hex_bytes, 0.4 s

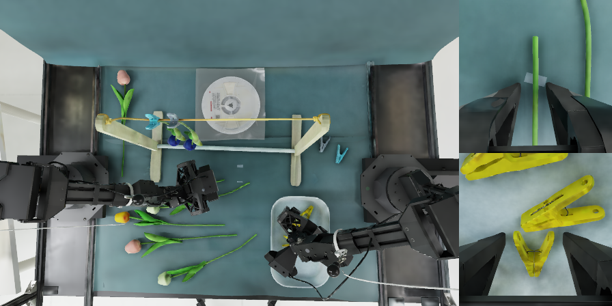R 181 958 -101, 17 96 21, -80 1 60, 46. L -95 961 6, 49 86 16, 29 1 -96, 20. Camera 975, -3 99 10, 100 3 0

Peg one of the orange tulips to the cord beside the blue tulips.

8027FF81480F7F580DB4580A7FE8098018077E7FFF
